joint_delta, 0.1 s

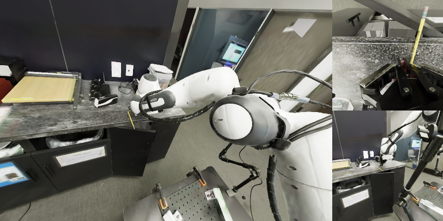R joints 9 47 4 -82 -12 149 17, 791 173 43, 34 2 -94, -7 100 0, 12. Camera 183 355 565, 68 -47 -57, -39 -88 25

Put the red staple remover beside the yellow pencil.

R508511491477492542513488
